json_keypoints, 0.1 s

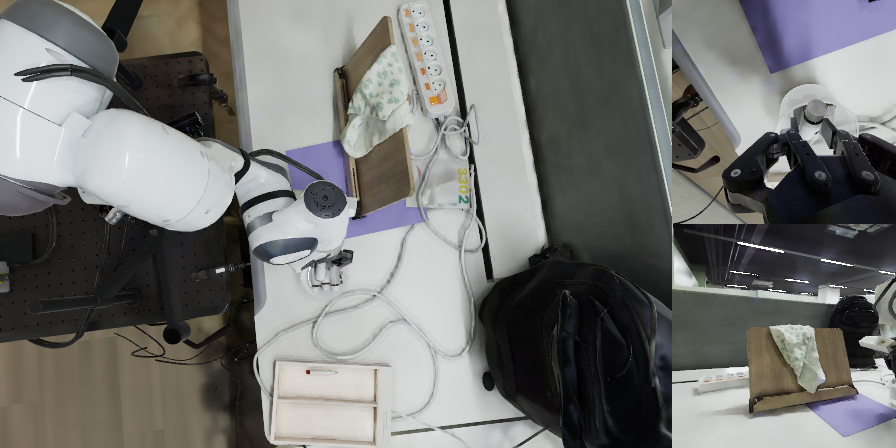R 403 -282 85, -8 -27 -96, 96 -27 -1, 36. Camera 435 -314 1084, 1 12 -99, 99 -12 0
{"arm": {"points": [413.1, -250.5, 200.4, 376.0, -274.9, 85.5, 429.9, -290.1, 85.0]}}

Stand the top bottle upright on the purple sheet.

{"arm": {"points": [417.8, -252.2, 189.9, 380.8, -278.8, 75.4, 434.4, -295.0, 75.6]}}
